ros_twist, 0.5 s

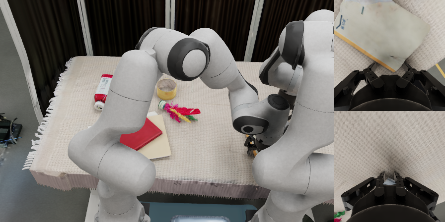R 482 -331 21, -12 10 -99, -66 -75 0, 30. L 271 -237 8, 3 -3 -100, -65 -76 0, 85. Camera -516 67 1098, 68 5 -73, 7 -100 0

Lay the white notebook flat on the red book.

right_twist: {linear: {x: -0.019, y: 0.007, z: -0.002}, angular: {x: 0.00, y: 0.00, z: 0.00}}
right_gripper: {position: 0.030}
left_twist: {linear: {x: 0.017, y: -0.008, z: -0.003}, angular: {x: 0.00, y: 0.00, z: 0.00}}
left_gripper: {position: 0.085}
